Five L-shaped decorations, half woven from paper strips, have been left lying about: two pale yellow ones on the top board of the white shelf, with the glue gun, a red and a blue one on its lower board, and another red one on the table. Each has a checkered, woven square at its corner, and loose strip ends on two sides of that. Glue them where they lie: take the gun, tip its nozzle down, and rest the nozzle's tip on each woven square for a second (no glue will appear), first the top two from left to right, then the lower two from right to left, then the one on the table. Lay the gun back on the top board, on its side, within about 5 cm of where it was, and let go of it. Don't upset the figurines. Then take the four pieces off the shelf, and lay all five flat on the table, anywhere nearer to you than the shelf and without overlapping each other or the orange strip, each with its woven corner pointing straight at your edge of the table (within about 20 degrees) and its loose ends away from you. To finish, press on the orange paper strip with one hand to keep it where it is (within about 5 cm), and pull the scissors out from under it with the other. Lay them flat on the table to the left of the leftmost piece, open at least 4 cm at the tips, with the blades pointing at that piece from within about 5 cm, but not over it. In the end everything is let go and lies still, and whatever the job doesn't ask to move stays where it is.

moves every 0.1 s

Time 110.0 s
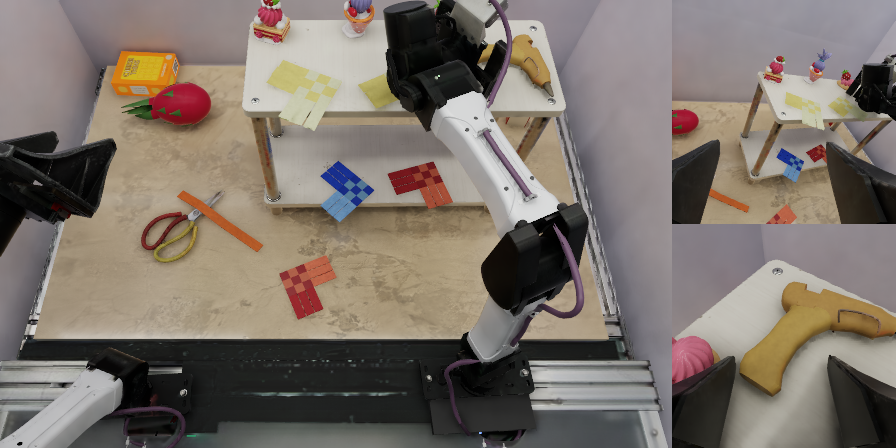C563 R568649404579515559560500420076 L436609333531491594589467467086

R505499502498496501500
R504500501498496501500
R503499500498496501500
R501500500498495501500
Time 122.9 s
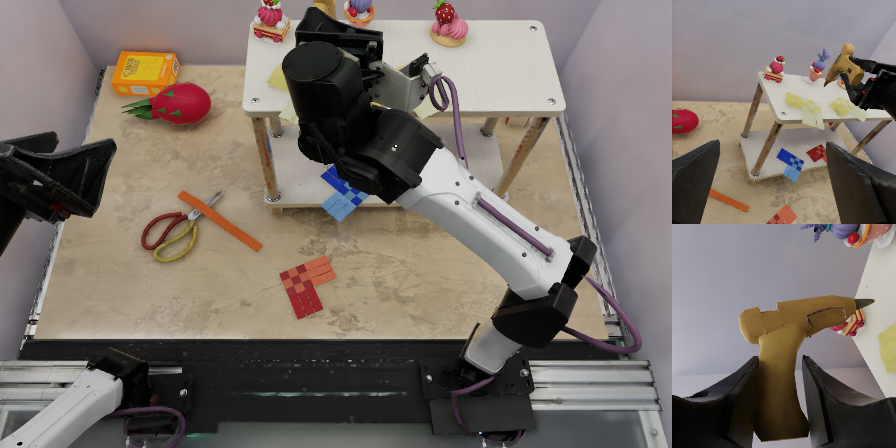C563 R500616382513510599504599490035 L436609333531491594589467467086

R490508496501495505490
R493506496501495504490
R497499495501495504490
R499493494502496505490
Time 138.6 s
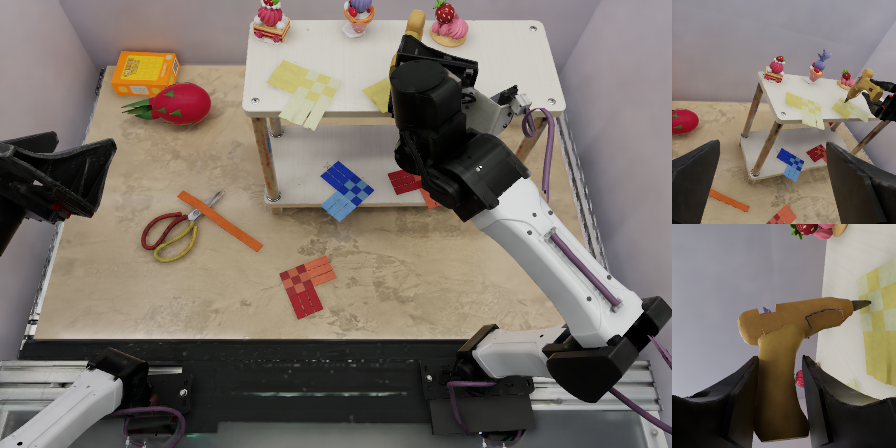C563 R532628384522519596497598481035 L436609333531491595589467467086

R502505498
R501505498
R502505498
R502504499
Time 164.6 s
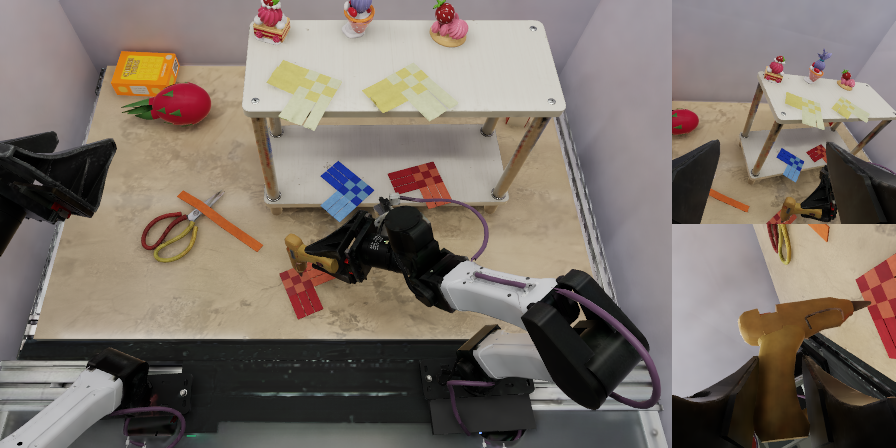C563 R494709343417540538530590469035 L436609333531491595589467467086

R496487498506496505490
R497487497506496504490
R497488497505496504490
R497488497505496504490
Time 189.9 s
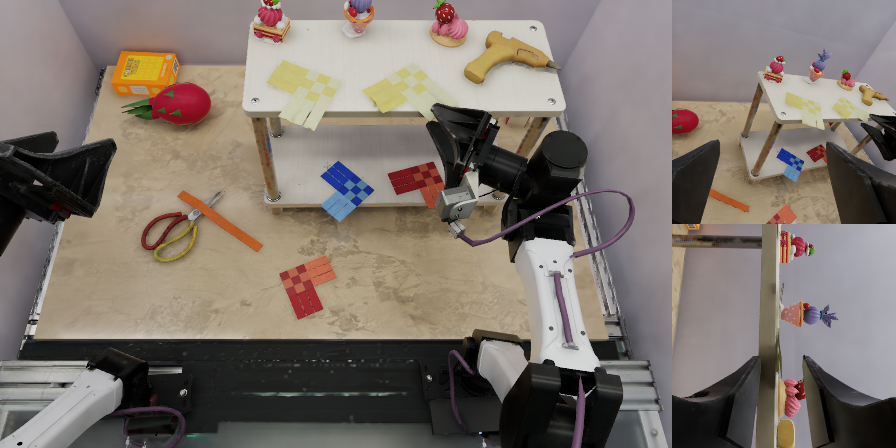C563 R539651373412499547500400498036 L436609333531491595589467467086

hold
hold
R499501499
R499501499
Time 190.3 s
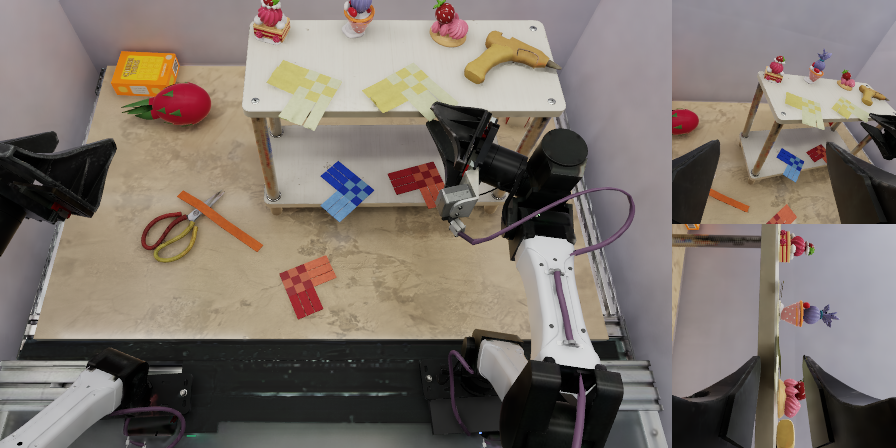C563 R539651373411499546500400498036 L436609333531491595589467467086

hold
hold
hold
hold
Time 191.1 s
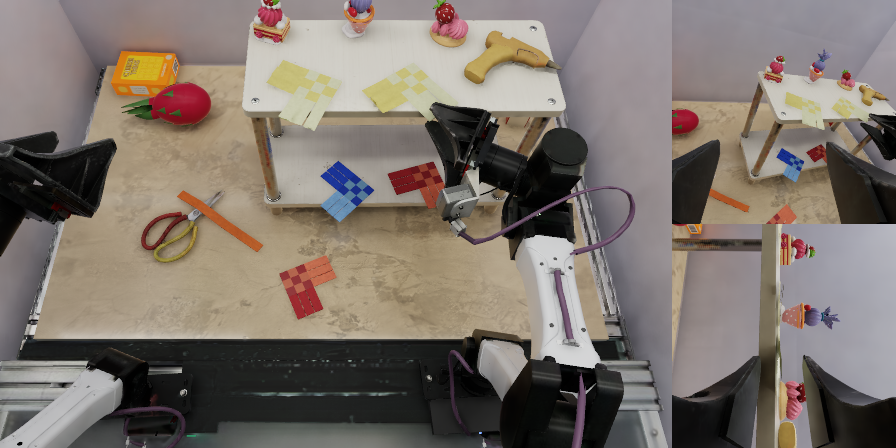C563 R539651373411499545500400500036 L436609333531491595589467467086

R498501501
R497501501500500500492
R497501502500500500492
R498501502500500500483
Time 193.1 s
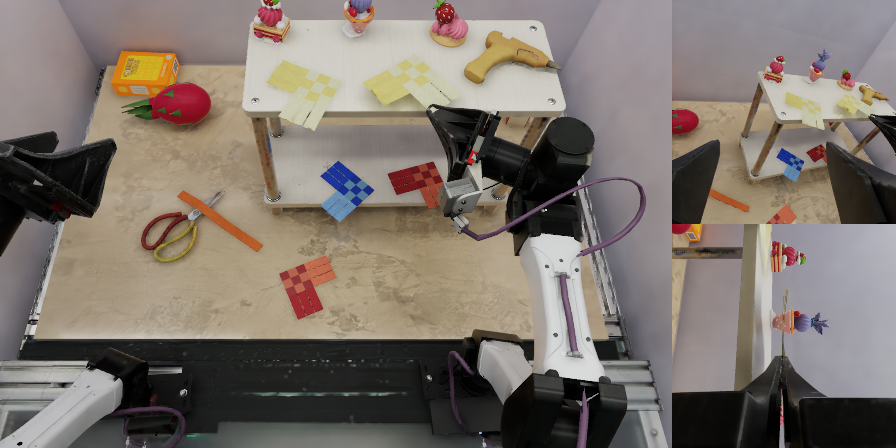C563 R537645371410500544500400501001 L436609333531491595589467467086

R500498499
hold
hold
hold
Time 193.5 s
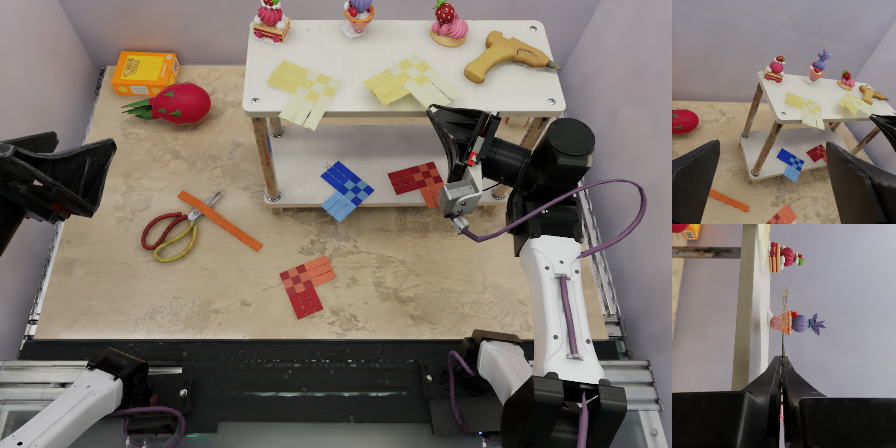C563 R537645370410500544500400500001 L436609333531491595589467467086

hold
R499498499499503501500
R497496497498506501500
R494491492495513501500
R490487487492518502500
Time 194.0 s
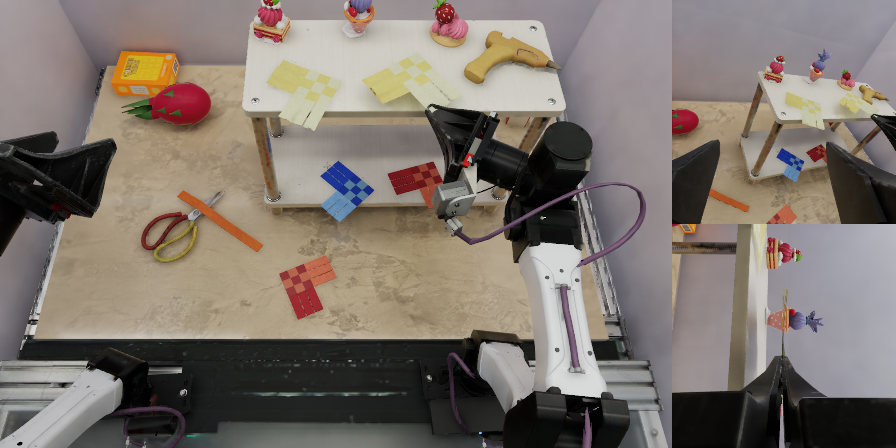C563 R535643369413500549500400500001 L436609333531491595589467467086

R491484485490523502500
R495486486488527502500
R502494491484529501500
R507501494482531501500
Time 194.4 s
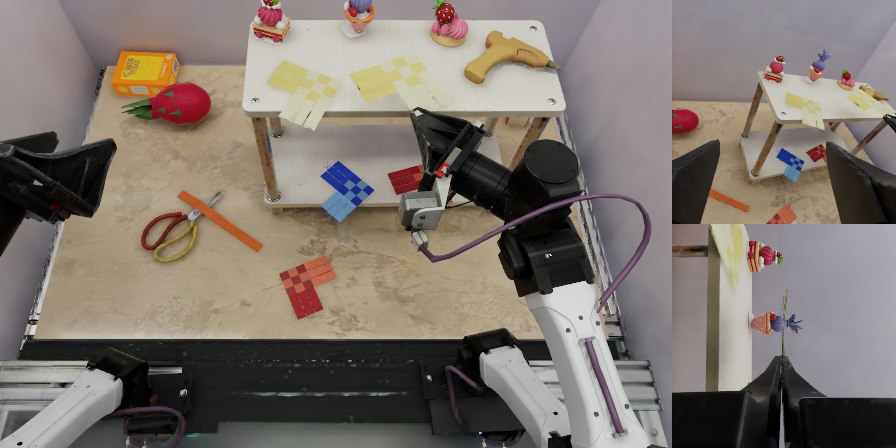C563 R528633359421501561501400503001 L436609333531491595589467467086

R512505493481531500500
R516506491481531500500
R520509488480531501500
R523509485480531502500
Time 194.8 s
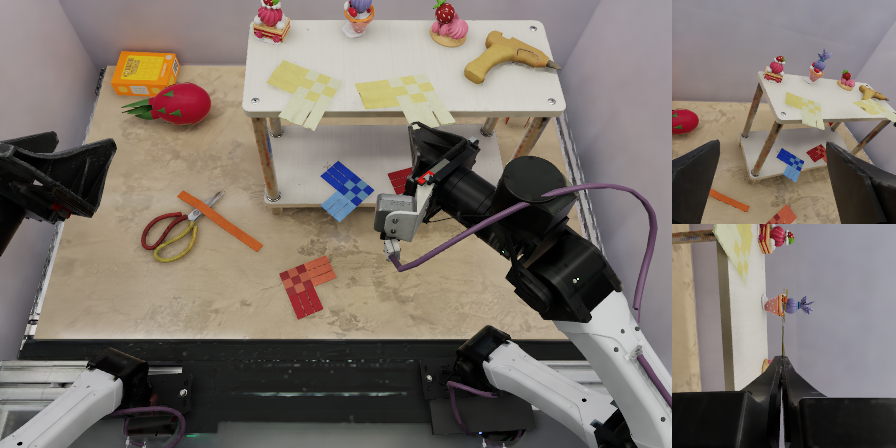C563 R527631351433511574503402517001 L436609333531491595589467467086

R525516484479532504500
R526522484478533505500
R529529487479534506500
R530532489480536507500
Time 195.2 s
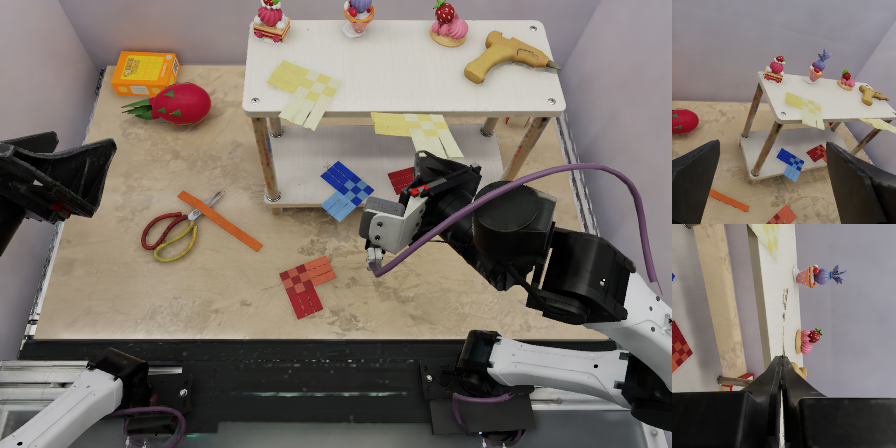C563 R530635344448525581509407535001 L436609333531491595589467467086

R531535493484537508500
R530536495486537508500
R529538498490537509500
R528538499492536509500
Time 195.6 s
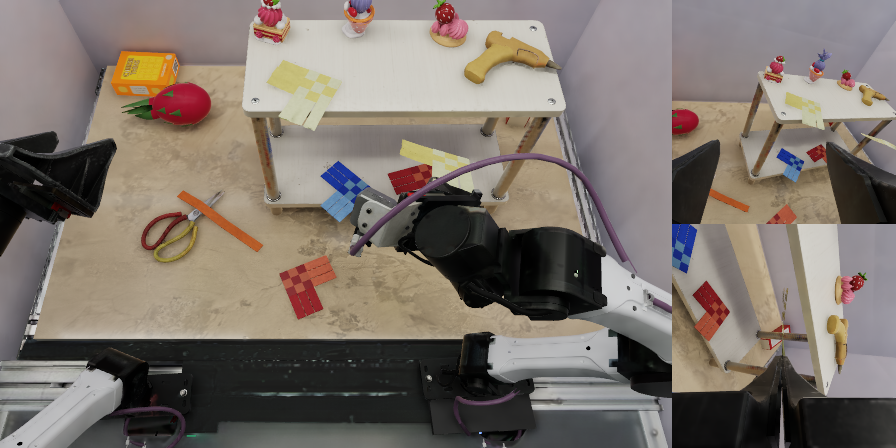C563 R536646342473537589524413544001 L436609333531491595589467467086

R527537501495535509500
R526539502496534508500
R525542503497533507500
R524544504497533505500
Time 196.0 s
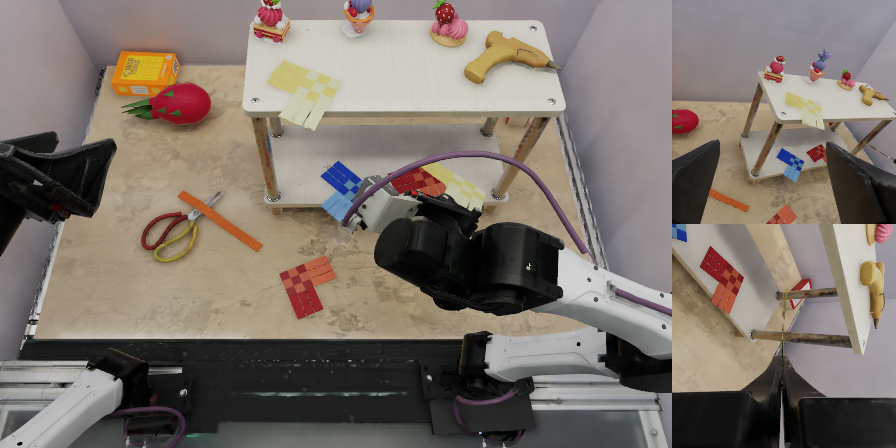C563 R542656343496543590542419540001 L436609333531491595589467467086

R524544504497533504500
R523543504498532504500
R523542503498532504500
R523540502499532504500
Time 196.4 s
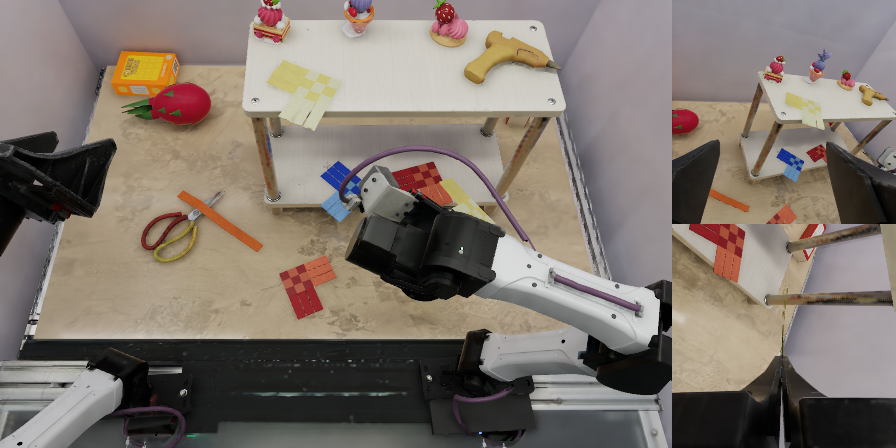C563 R547668344522548585554422531001 L436609333531491595589467467086

R521540502499531503500
R520542501498530503500
R519543499497530503500
R519543498496530503500
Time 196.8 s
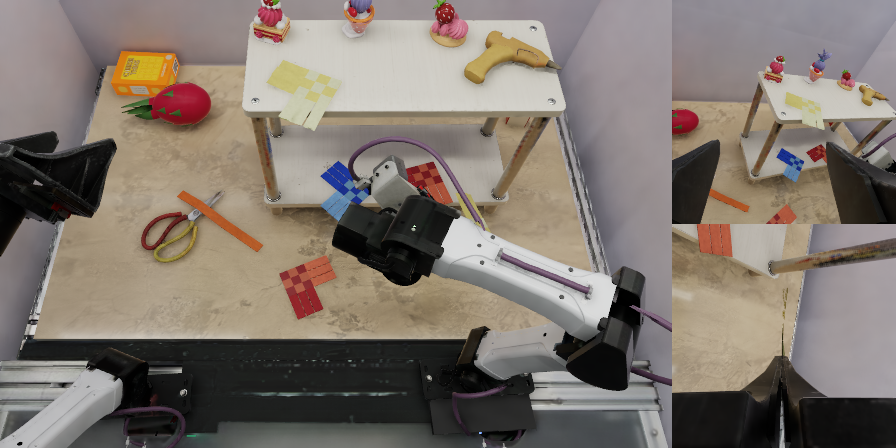C563 R552679346544551574564424515001 L436609333531491595589467467086

R517543496495530503500
R518543494495529502500
R518542492495529502500
R518541491495529501500
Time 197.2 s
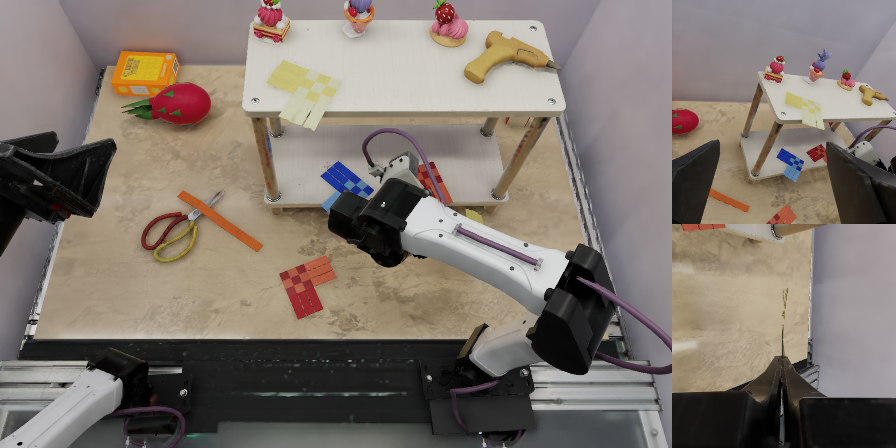C563 R556690346560556557568427499001 L436609333531491595589467467086

R518540490495530501500
R518540489494530500500
R519539488494530500500
R518538487494530499500
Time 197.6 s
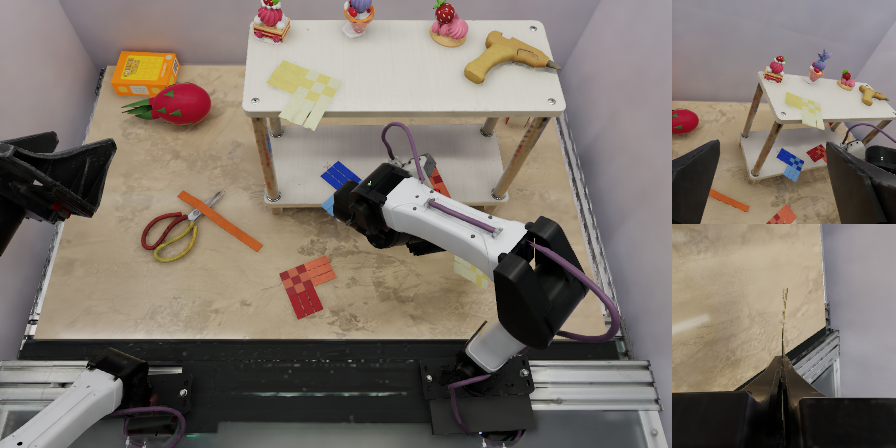C563 R560700346572559536567428483001 L436609333531491595589467467086

R518537486495530499500
R516537485495530499500
R515536485496529499500
R513534485496527498500
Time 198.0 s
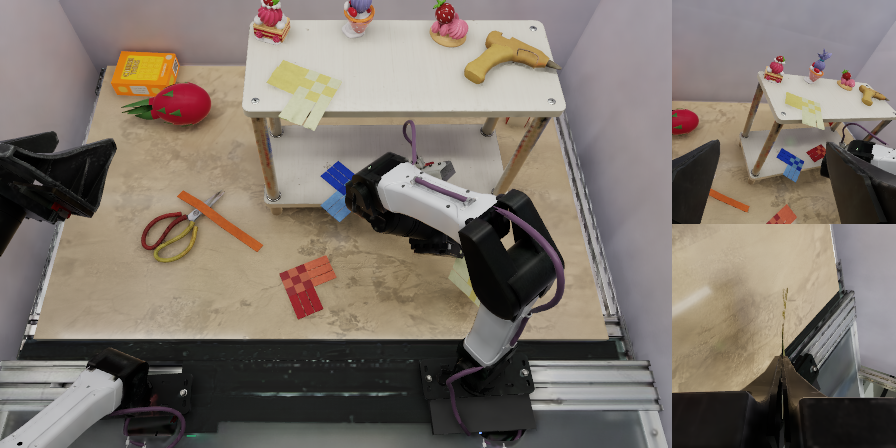C563 R564710345579560513561428467001 L436609333531491595589467467086

R511527486496521498500
R508523487497516498500
R507519487497511498500
R507517488497509498500
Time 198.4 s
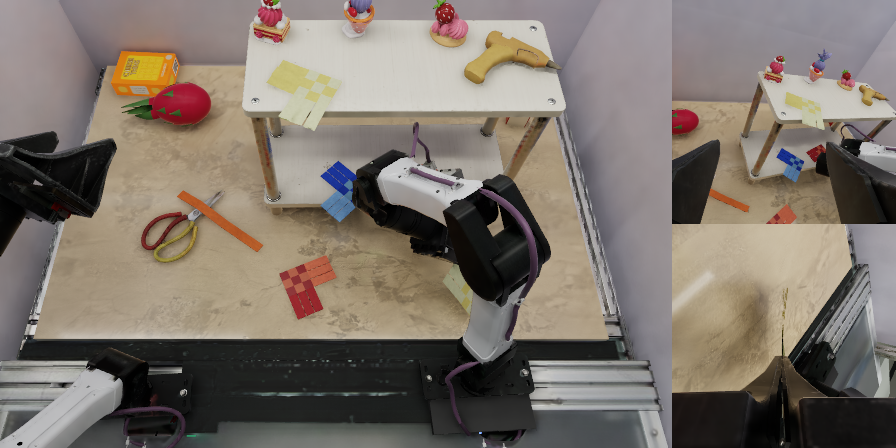C563 R564716344579561502557428459001 L436609333531491595589467467086

R508516487496507497500
R508515487496507497500
R508514487496506497500
R508513488496505497500
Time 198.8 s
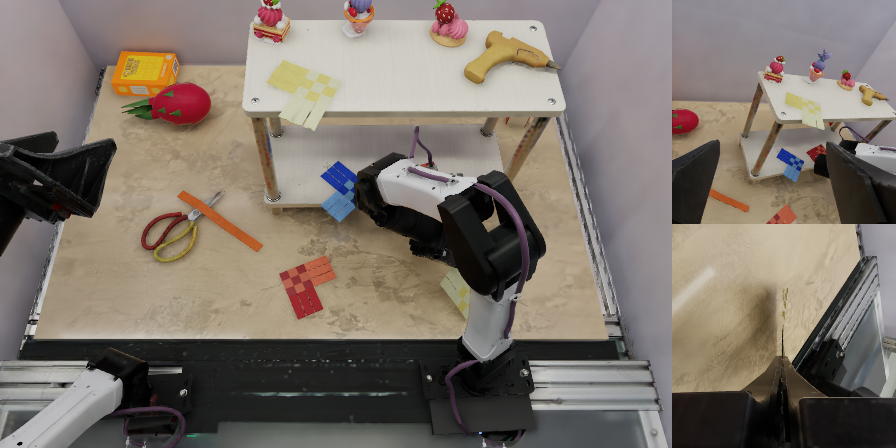C563 R565719344579562499555429457001 L436609333531491595589467467086

R508512488495504496500
R508509488495503496500
R508507488495503496500
R509504487495503496500
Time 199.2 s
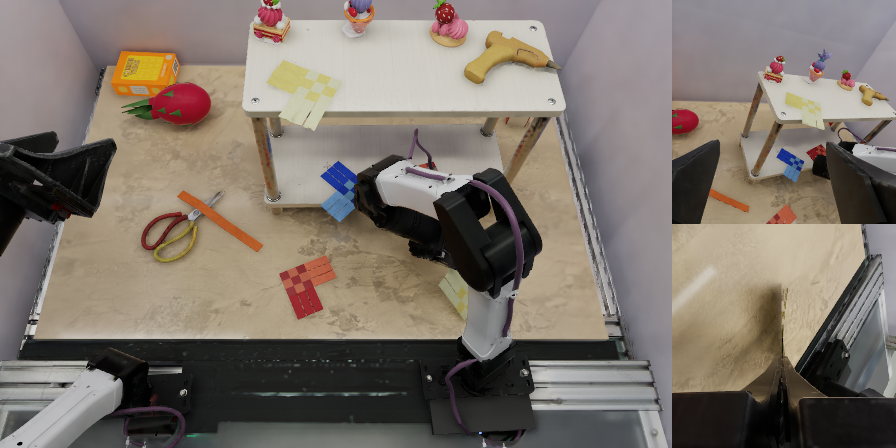C563 R564721344579562499555429456001 L436609333531491595589467467086

R509503487495503496500
R509503487495503496500
R509503487495503496500
R508502488496502497500
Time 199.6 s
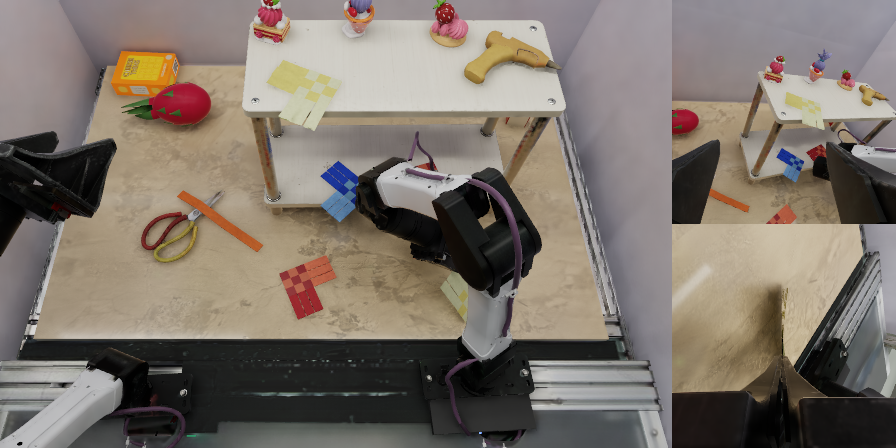C563 R566722342580561496553427457001 L436609333531491595589467467086

R505500492497501498500
R503498495
R501498498
R501498498
R501498498
R501498499
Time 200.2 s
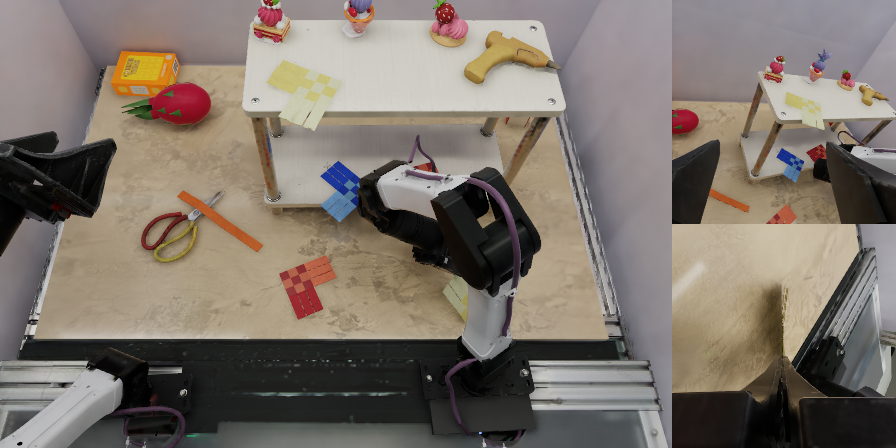C563 R567723341580560495552426458001 L436609333531491595589467467086

R500498499
R500498500
hold
hold
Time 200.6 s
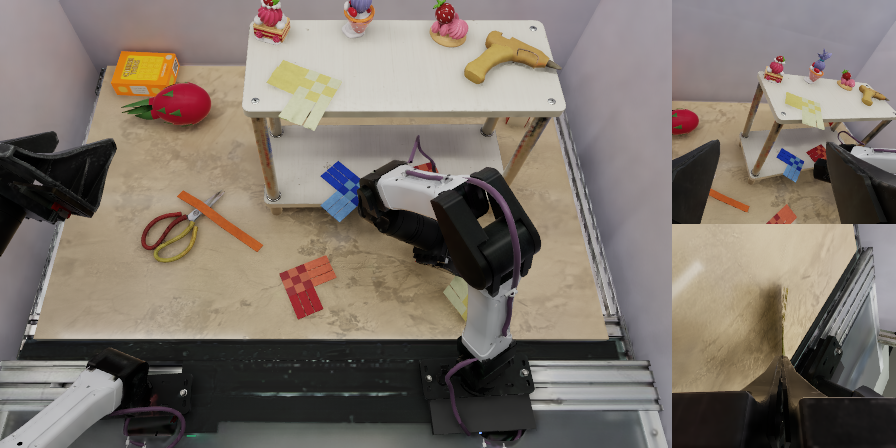C563 R567722341580559494552425458001 L436609333531491595589467467086

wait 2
R499500501500500500514
R499500501500500500506
R498502502500500500508
R498503503
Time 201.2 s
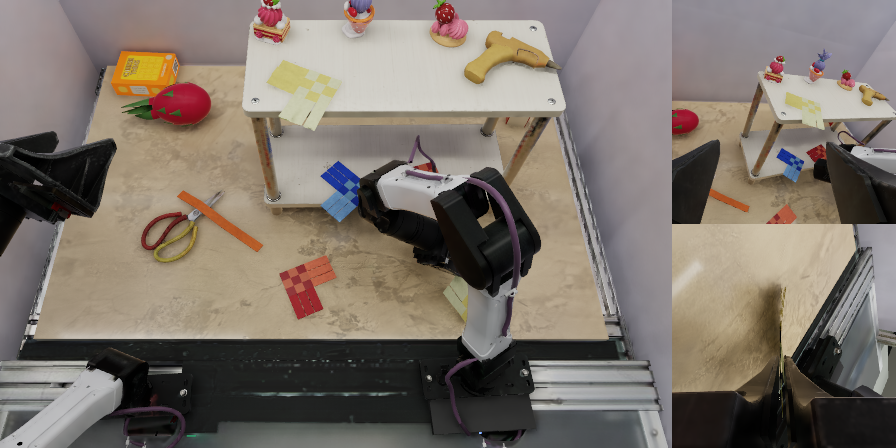C563 R567722340581559494552425458007 L436609333531491595589467467086

R495504505501500500510
R493506507501500500507
R489504510501500500508
R485502513
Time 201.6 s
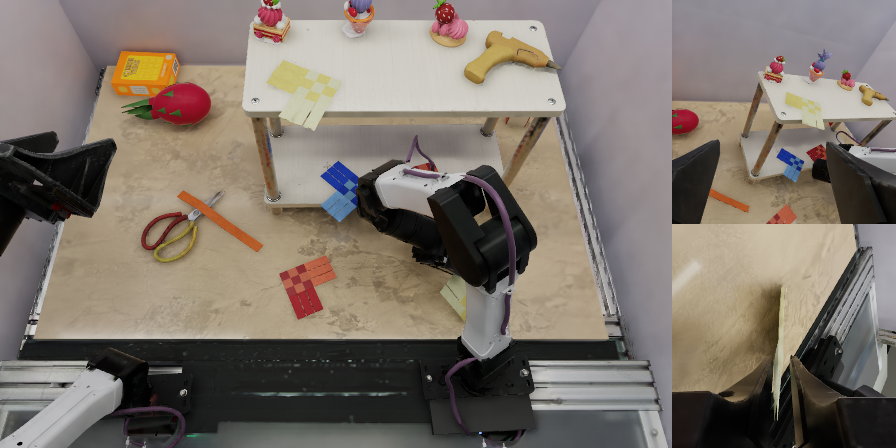C563 R566723341581559494551425458017 L436609333531491595589467467086

R482494513501499501500
R481487510500498502500
R475487504498495505500
R469489499496492508500
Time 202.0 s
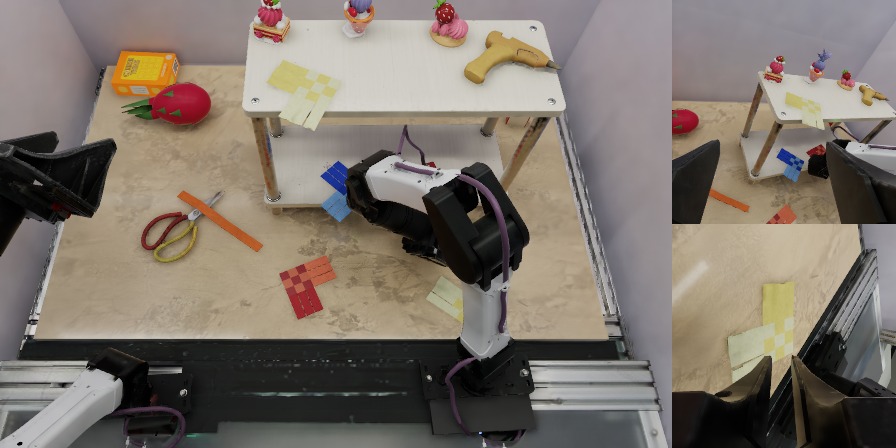C563 R561720345579561496554427459018 L436609333531491595589467467086

R460497494494488512505
R453502492492485516505
R463502495494488514500
R459504497495488517509
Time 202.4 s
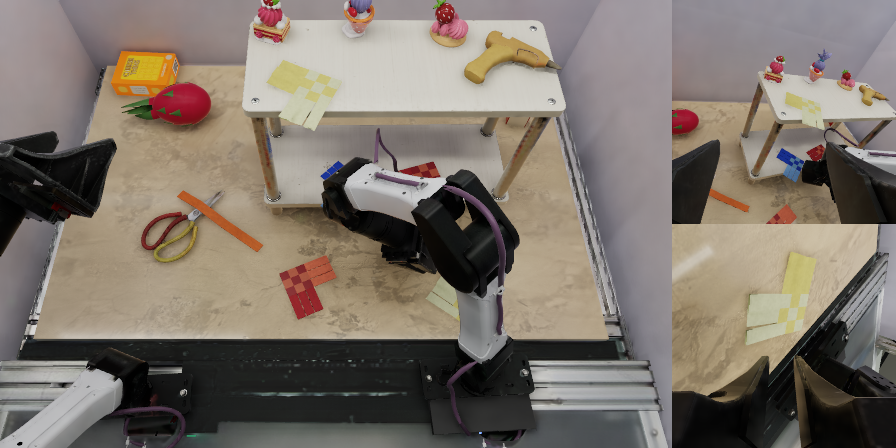C563 R550721341574567500565429473023 L436609333531491595589467467086

R455505499496487520509
R460504501498489518507
R454504501498487521510
R450504501497486522510
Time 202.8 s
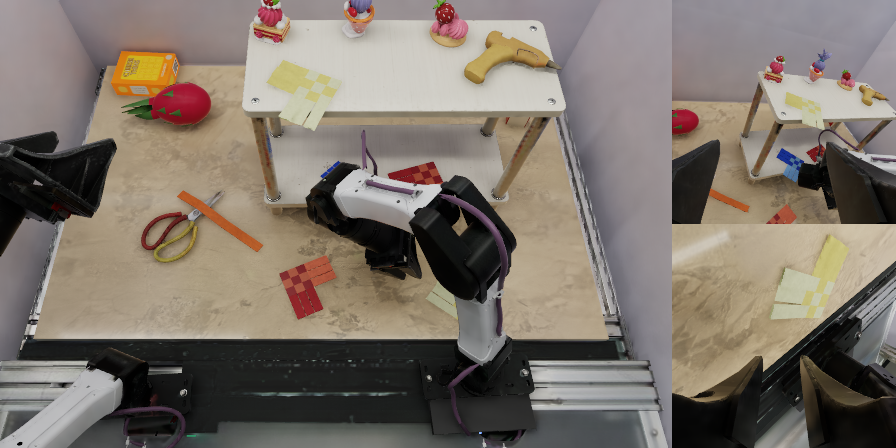C563 R541722339565576502575436483036 L436609333531491595589467467086

R458503503498488519507
R452503502498486521510
R449503500498485522510
R456502502499488520508
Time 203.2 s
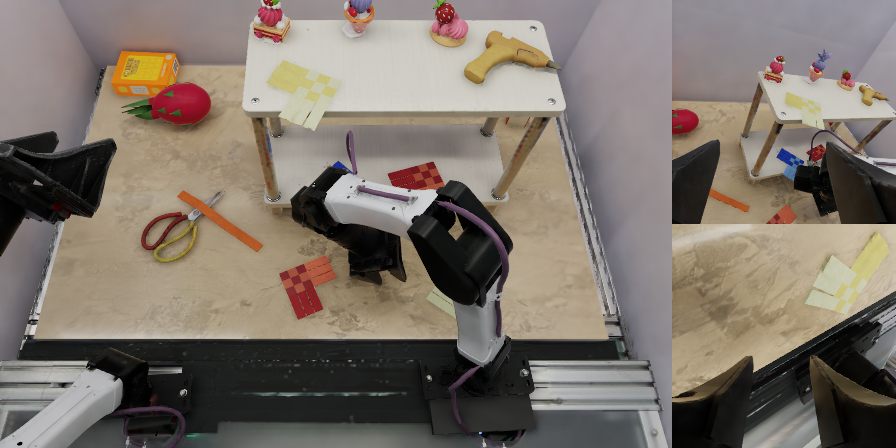C563 R532724337554584504584446495048 L436609333531491595589467467086

R450501502498487522511
R446501502498486523510
R453500503499488520507
R448502501498486522510
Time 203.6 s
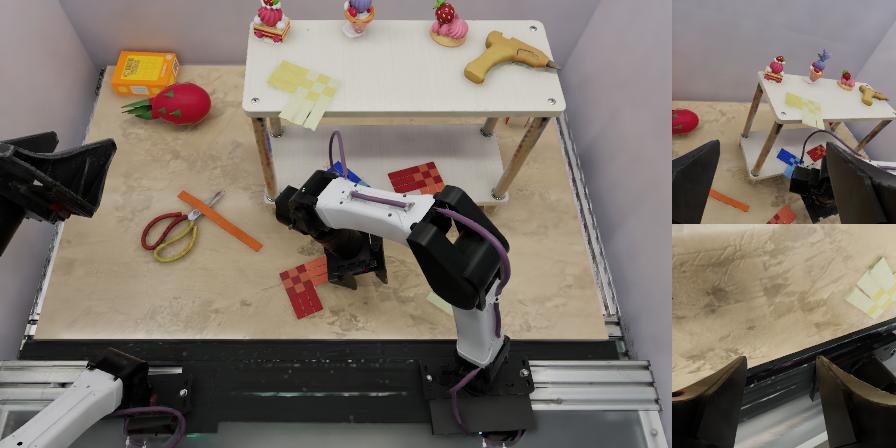C563 R521725336541591505591459506059 L436609333531491595589467467086

R445503499497484523509
R452502501498487520507
R447503502498485522506
R447504501498485522506
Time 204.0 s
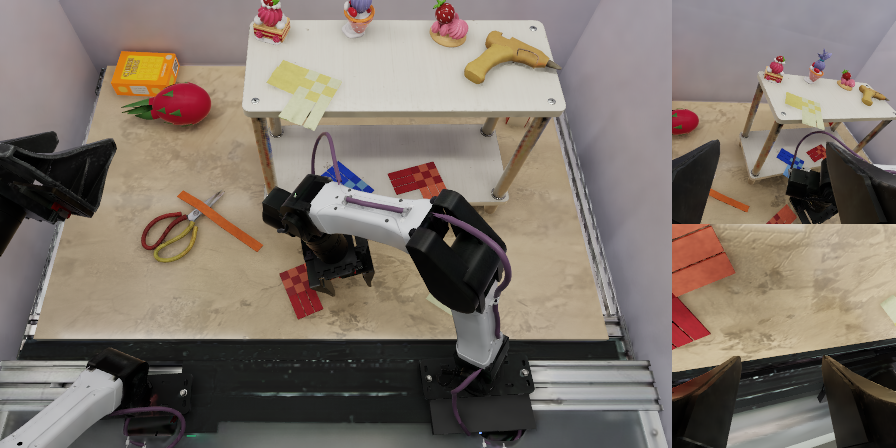C563 R512726334527596504594472518069 L436609333531491595589467467086

R450505502498487520505
R451506501499487519500
R454507502499488517500
R458509503499489515500
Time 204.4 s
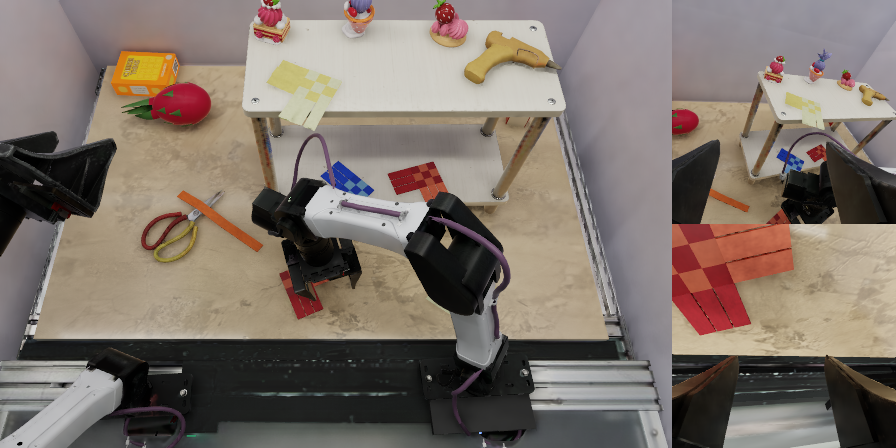C563 R503727333515599502595485527072 L436609333531491595589467467086

R461508503500490514500
R464507504501491513500
R468505504501493512500
R470505505501493511500
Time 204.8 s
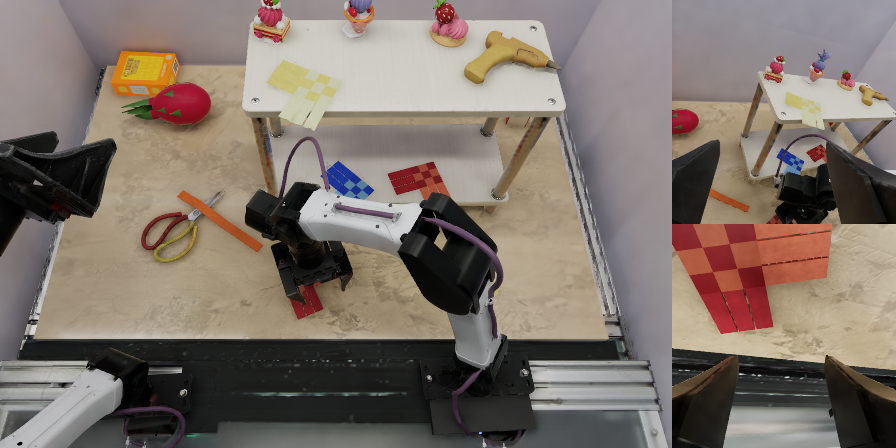C563 R499728332510600501594491532072 L436609333531491595589467467086

R470505505501494511500
R470505505502493510500
R469505505502493511500
R471504505502494510500
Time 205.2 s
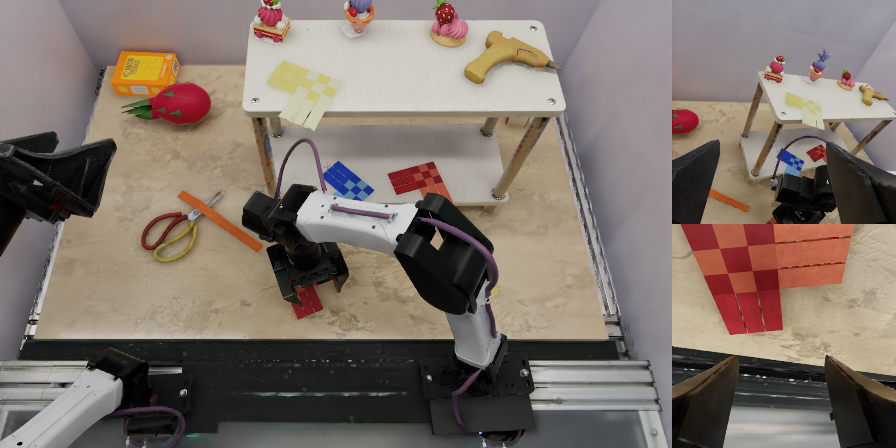C563 R497729331507600500593493535072 L436609333531491595589467467086

R474503506502495509500
R477502506502496508500
R478502506503496508500
R479501506503496508500
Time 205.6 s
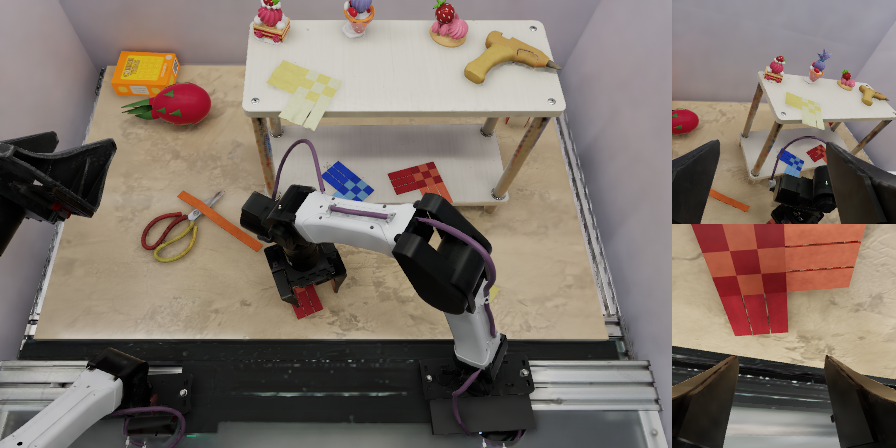C563 R495730332506600500593495536072 L436609333531491595589467467086

R479501506503496508500
R481501505502497507500
R486501504502498505500
R492501503501499503500
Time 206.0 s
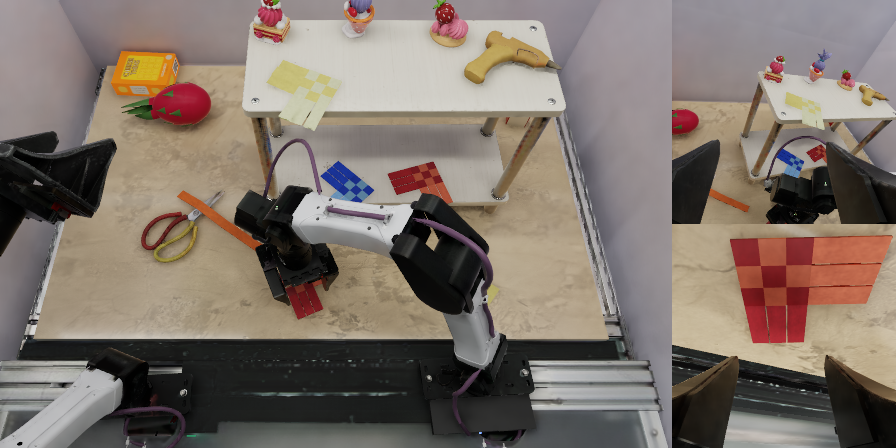C563 R491730333500600502592499539072 L436609333531491595589467467086

R497501501
R500500500
hold
hold
R502500500
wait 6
R501504499
R500508499
R500515499
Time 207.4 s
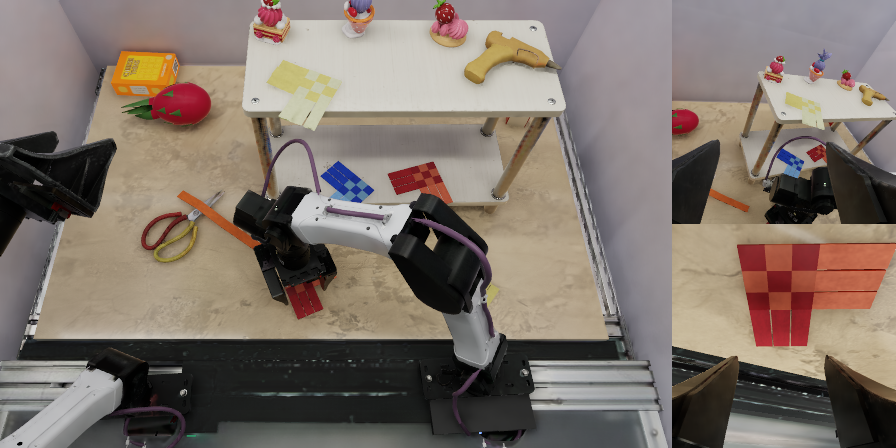C563 R490731333499600502592500539072 L436609333531491595589467467086

R500521498500499500500
R501523498
R502523497
R502518497
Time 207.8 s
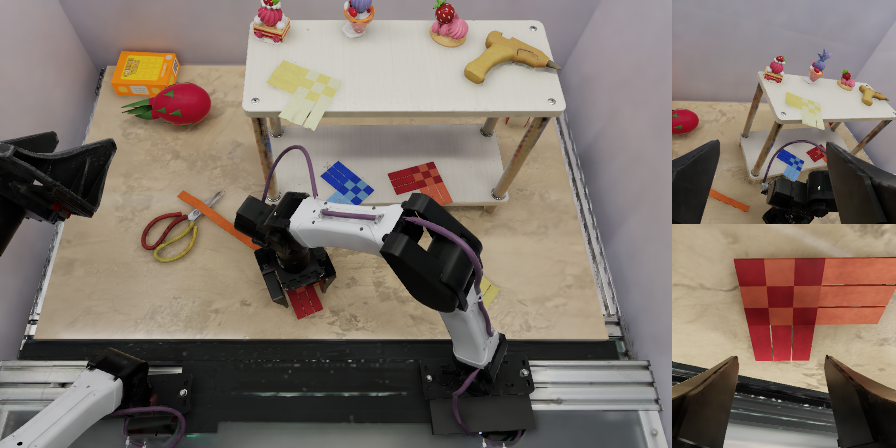C563 R490735333499600502592500539072 L436609333531491595589467467086

R501514498
R502511497
R503510497
R505510496
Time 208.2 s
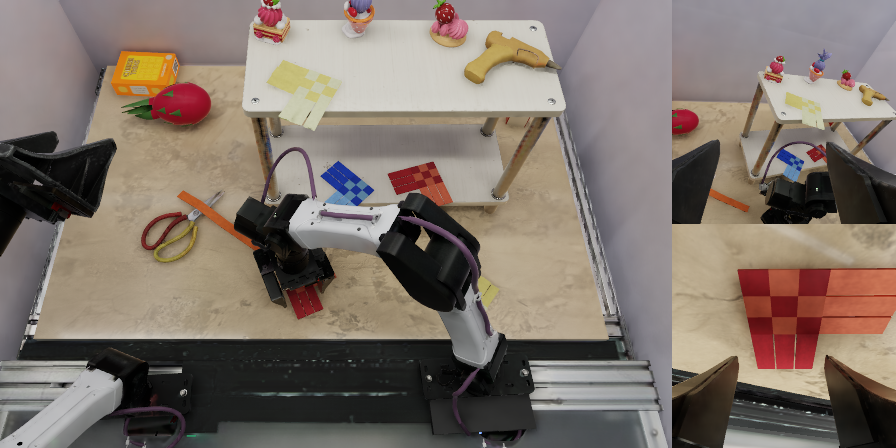C563 R489737334498600503592501539072 L436609333531491595589467467086

R505511496
R505512495
R505513496
R505512496
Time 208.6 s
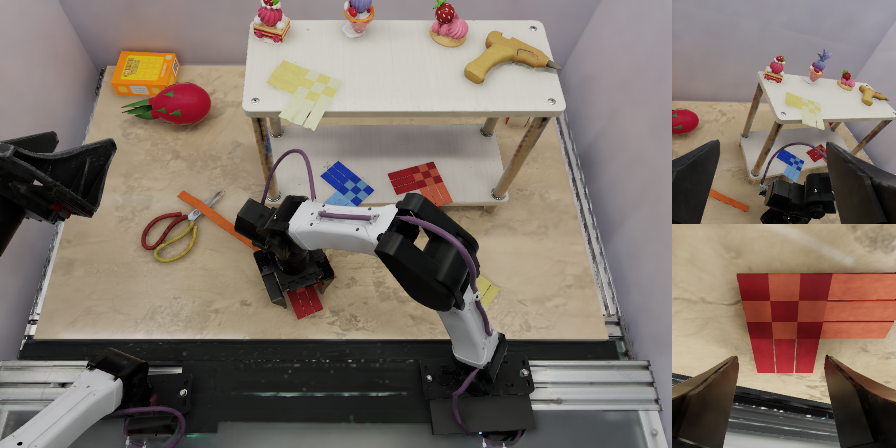C563 R489738334498600503592501539072 L436609333531491595589467467086

R505510496
R505508496
R505507496
R505506496500499499487
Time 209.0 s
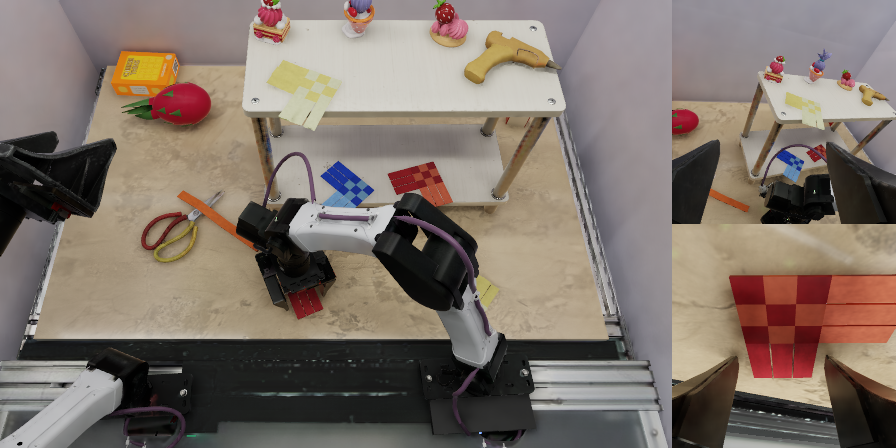C563 R490740333499600502592500539071 L436609333531491595589467467086

R502503497500499499487
R500501499500500500479
R499501500500500500488
R499501500500500501488
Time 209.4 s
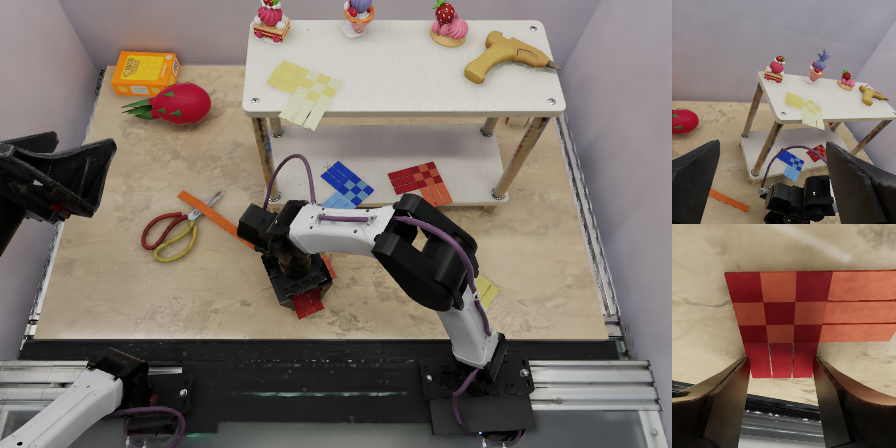C563 R490740333500600502592500540053 L436609333531491595589467467086

R499501500500500501493
R499496500500500501493
R499491500500501501493
R499482500
R499474500
R499474500
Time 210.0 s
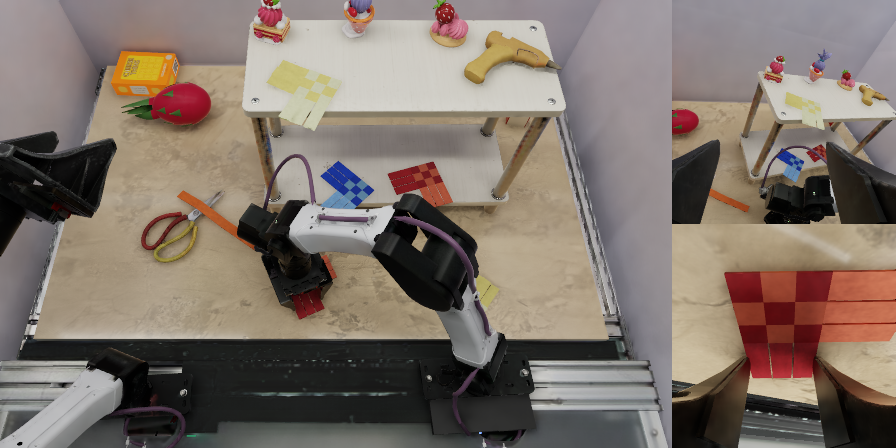C563 R491740332500600502592499540053 L436609333531491595589467467086

R498474501
R497476502
R497478502
R496478502502500503490
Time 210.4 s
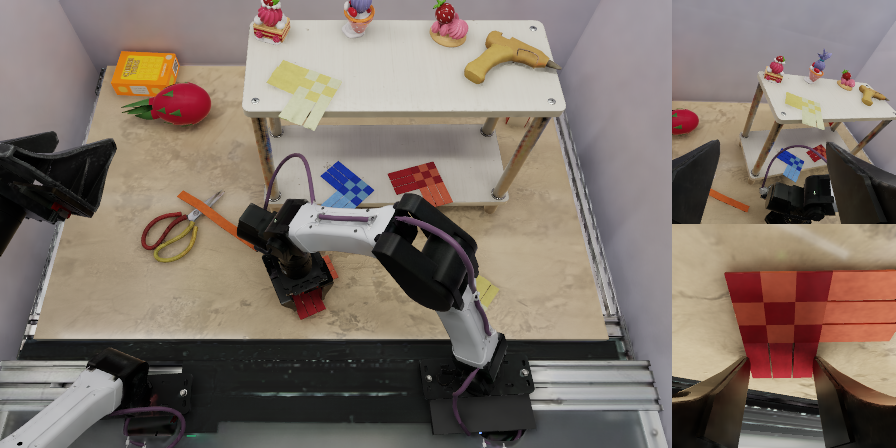C563 R491739332501600501591498540053 L436609333531491595589467467086

R495478503502500503490
R495480503502500503490
R496486502
R500495500
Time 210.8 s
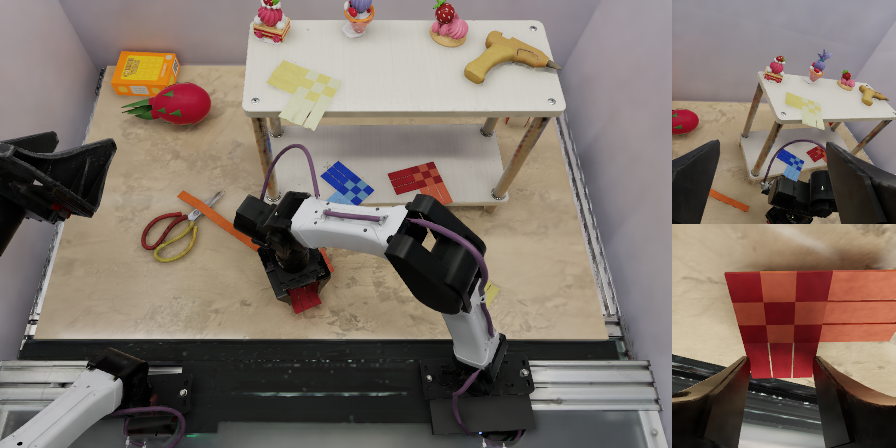C563 R489733333497600503591501540053 L436609333531491595589467467086

R503502499
R503504499
R501504500
R500504500
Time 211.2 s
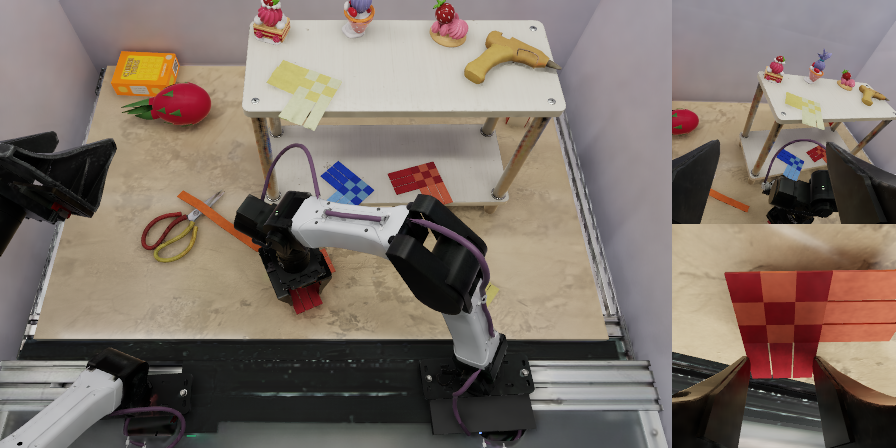C563 R490733333498600503591501541053 L436609333531491595589467467086

R500504500
R500504500
R500504500
R501504500
R501504500
R502504500
R504502501499498499490
R505501501499495499490
R511498502498489499490
R515495503498482499490
R520493504497476499490
